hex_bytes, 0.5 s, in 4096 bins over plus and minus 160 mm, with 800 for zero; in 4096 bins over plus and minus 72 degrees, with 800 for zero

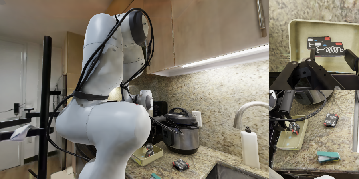R 79 310 728, 2 100 -2, -77 0 -63, 55. Camera 404, 0 -6 100, 100 4 0

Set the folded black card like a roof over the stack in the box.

7A978B80780280D7E86BB
